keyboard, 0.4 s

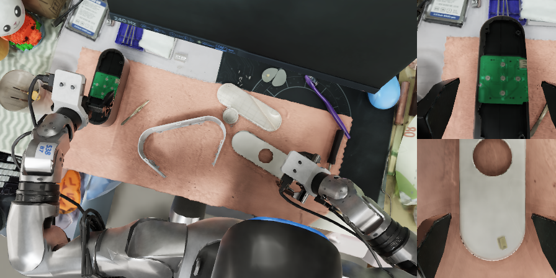R 188 746 -28, -43 87 25, 53 1 85, 71. L -244 666 145, 18 71 68, 97 0 -25, 74. Camera 765, 0 100 6, 100 0 0

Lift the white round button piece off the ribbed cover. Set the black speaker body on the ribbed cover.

L> d1 f1
